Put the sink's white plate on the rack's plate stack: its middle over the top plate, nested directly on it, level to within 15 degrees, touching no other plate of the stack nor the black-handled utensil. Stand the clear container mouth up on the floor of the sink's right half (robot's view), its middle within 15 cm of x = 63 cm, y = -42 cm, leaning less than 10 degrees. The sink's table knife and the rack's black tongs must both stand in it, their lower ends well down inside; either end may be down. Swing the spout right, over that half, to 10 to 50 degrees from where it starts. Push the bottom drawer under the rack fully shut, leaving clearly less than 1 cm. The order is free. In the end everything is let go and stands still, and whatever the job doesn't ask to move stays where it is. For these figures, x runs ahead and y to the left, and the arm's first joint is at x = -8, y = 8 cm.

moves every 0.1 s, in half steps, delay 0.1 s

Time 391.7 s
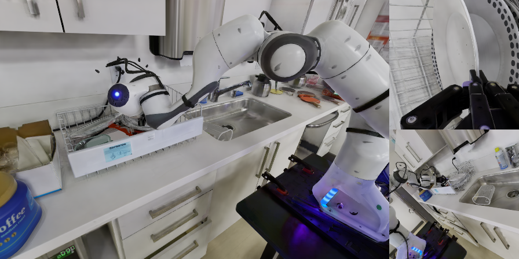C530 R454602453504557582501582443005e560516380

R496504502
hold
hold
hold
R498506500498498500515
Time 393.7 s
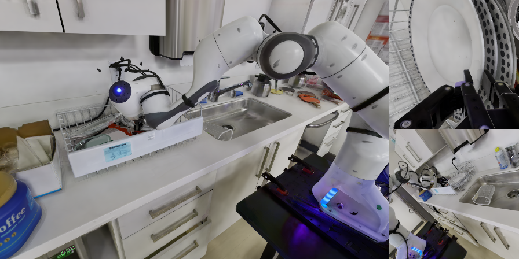C530 R450607448498566575498575434020e562515383

R554358470477490490500
R576352468469484486500
R610368470461478485500
R632388468459470485500
R646432471463468485500
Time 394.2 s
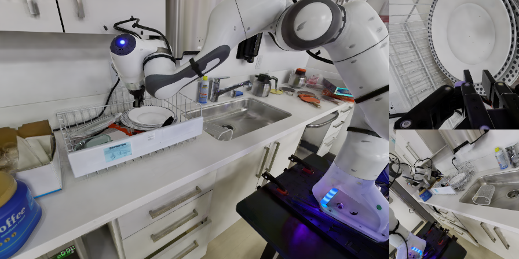C530 R453580446493575566504566425020e571498384

R654468473469470484500
R654496471473472486500
R622512467479480487500
R618514469481480489500
R618510471481478489500
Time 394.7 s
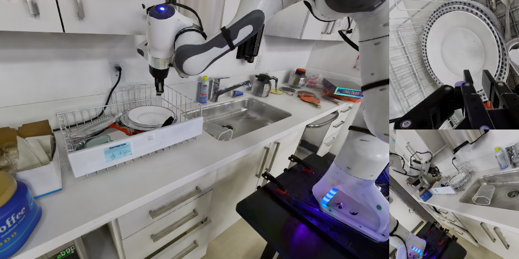C530 R471571446488584552520554418020e590479386

R626508475479476489500
R607504480483482493500
R609500482485482493500
R613500480483480493500
R623502479481478491500
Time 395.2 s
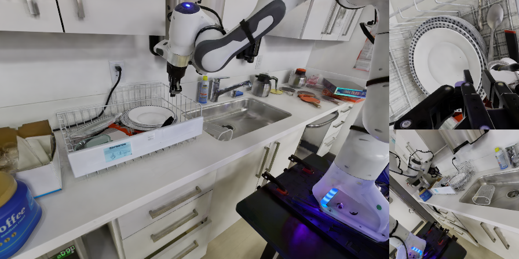C530 R487572445485589542533545417020e602471383

R603500482485484493500
R603502486486484495500
R605506488486482495500
R616512492484480495500
R596510493488486497500
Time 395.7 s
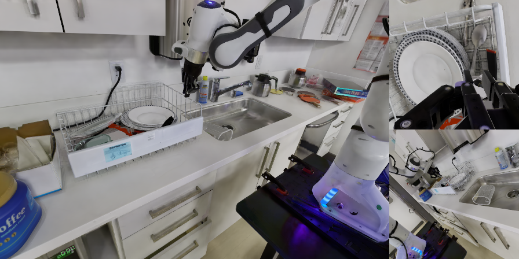C530 R503572446484593533544536418020e611467379

R594514499490488497500
R597518505490486499500
R603524511490486499500
R585520508492490499500
R583524512494492500500
